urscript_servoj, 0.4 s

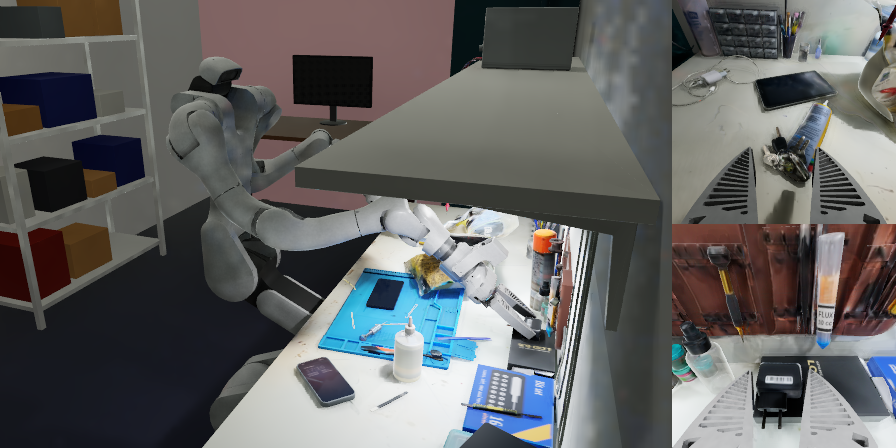R joints -48 -7 -18 -74 35 -52 -29, 554 -167 55, 79 -4 -61, -5 -100 0, 70. L joints 116 14 -40 -147 -22 73 -20, 163 422 56, 75 1 -66, 3 -100 2, 80. Base. Camera 476 -1378 709, -28 90 -34, 95 30 0
servoj([-0.8393, -0.1250, -0.3160, -1.2871, 0.6149, -0.8998, -0.5146]) # right
rq_move(107) # right
servoj([2.0325, 0.2463, -0.6997, -2.5723, -0.3916, 1.2799, -0.3484]) # left
rq_move(85) # left
set_base([0.000, 0.000, 0.0000])

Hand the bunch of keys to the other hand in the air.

rq_move(104) # right
servoj([2.0115, 0.2590, -0.7001, -2.5201, -0.4846, 1.2745, -0.2881]) # left
rq_move(84) # left
set_base([0.000, 0.000, -0.0002])
